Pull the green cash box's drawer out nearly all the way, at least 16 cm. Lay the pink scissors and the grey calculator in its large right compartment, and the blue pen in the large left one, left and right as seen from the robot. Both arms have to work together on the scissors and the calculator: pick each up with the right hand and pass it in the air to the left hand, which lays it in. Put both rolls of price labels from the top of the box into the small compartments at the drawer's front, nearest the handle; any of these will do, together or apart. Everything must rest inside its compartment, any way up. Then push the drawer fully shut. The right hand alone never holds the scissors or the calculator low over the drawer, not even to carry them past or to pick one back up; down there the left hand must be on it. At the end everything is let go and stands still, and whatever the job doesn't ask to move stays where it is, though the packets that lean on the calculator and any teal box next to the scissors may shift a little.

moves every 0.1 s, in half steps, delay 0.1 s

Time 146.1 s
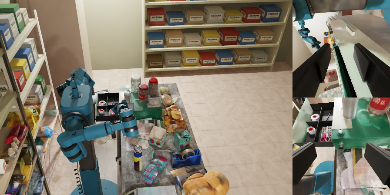C535 R456825678491567574600506506072e472743553 L380852767541523412502596526034e305844775

hold
hold
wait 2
L512500501e506502504
L532500503e517506515
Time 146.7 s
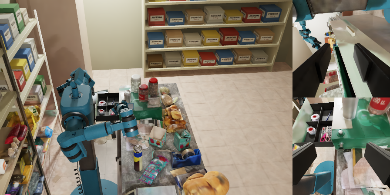C535 R456825678491567574600506506072e472743553 L380852766540523411502597526034e306845775

L536500503e519508518
L518500501e509504509
hold
hold
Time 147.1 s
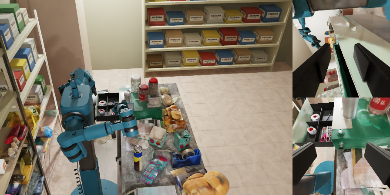C535 R456825678491567574600506506072e472743553 L385852767540522411502597525034e308846778

hold
hold
L514500501500498500500e502500502
L550502504498492496500e511502513
L592502508497488490500e524506524
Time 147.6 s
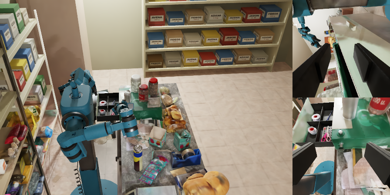C535 R456825678491567574600506506072e472743553 L386852767541522411502597525034e309846778

L624500510495484488500e535508535
L638500511493482489500e541508540
L636498509491482489500e543508540
L622498506493484491500e539506535
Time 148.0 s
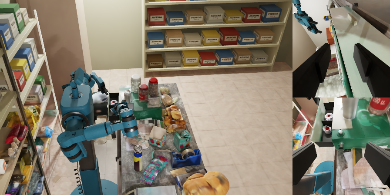C535 R456825678491567574600506506072e472743553 L414853770555515418507597521034e316848785

L596498502494486496500e532504529
L558500501496492498500e519502516
L518500500e507500507
hold
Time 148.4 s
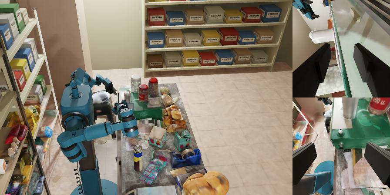C535 R456825678491567574600506506072e472743553 L431853771562510422508598519034e321849790

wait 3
L502500500
L504500500
L504500500
L504500500
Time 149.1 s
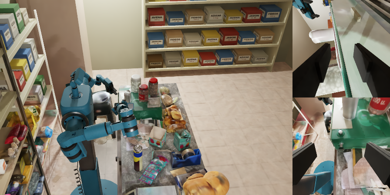C535 R456825678491567574600506506072e472743553 L432852771562510422508598518034e322849790

L506500500
L506500500
L504500500
L504500500
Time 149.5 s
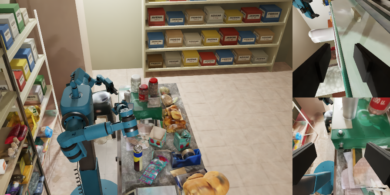C535 R456825678491567574600506506072e472743553 L433852771562509422508598519034e323849791

L506500500
L506500500
L506500500
hold
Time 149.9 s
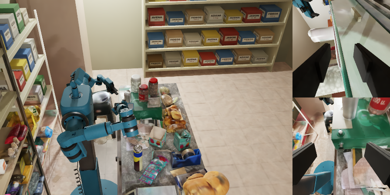C535 R456825678491567574600506506072e472743553 L434852771562509422508598518034e323849791

hold
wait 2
L479486508e484490495
L430452524e451470486
L393428529e430452478
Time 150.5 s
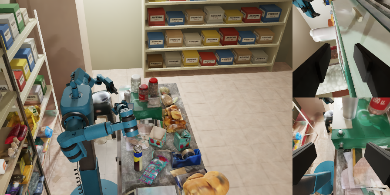C535 R456825678491567574600506506072e472743553 L433851771562509422508598518034e323849791

L412440521e441458481
L461474509e473480490
L494496501
hold
